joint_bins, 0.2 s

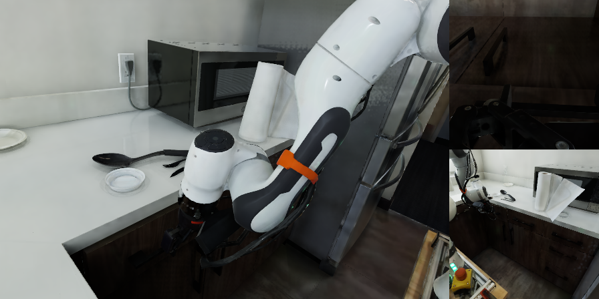R joints 39 40 -5 -112 -25 161 54, 537 355 -131, 25 -6 -97, -6 100 -7, 88. Camera 150 671 386, 62 -66 -43, -69 -72 11

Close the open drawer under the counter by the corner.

127 130 129 133 129 125 126 255
